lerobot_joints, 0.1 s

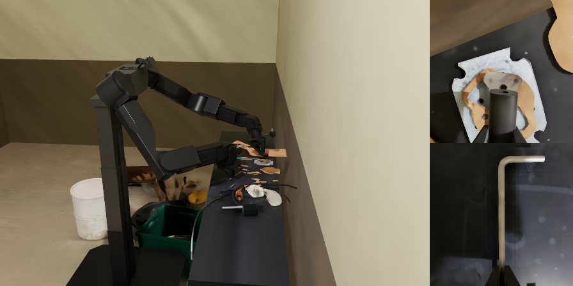R joints -38 16 51 -74 -38 20 69, 469 -30 25, 18 32 -93, 86 -51 -1, 4. L joints 54 -25 -59 53 57 -1 -60, 614 206 54, 33 -15 -93, -39 -92 1, 15. Camera 539 -1710 803, -8 94 -34, 100 9 0
{"right_j1.pos": -37.5, "right_j2.pos": 15.7, "right_j3.pos": 50.8, "right_j4.pos": -74.4, "right_j5.pos": -37.8, "right_j6.pos": 20.0, "right_j7.pos": 69.1, "right_grip.pos": 4, "left_j1.pos": 53.9, "left_j2.pos": -25.1, "left_j3.pos": -59.0, "left_j4.pos": 52.6, "left_j5.pos": 57.2, "left_j6.pos": -1.0, "left_j7.pos": -59.6, "left_grip.pos": 15}

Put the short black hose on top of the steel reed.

{"right_j1.pos": -37.9, "right_j2.pos": 15.6, "right_j3.pos": 52.1, "right_j4.pos": -73.1, "right_j5.pos": -38.0, "right_j6.pos": 19.7, "right_j7.pos": 68.6, "right_grip.pos": 0, "left_j1.pos": 53.9, "left_j2.pos": -23.8, "left_j3.pos": -59.7, "left_j4.pos": 50.1, "left_j5.pos": 56.7, "left_j6.pos": -1.6, "left_j7.pos": -59.0, "left_grip.pos": 9}
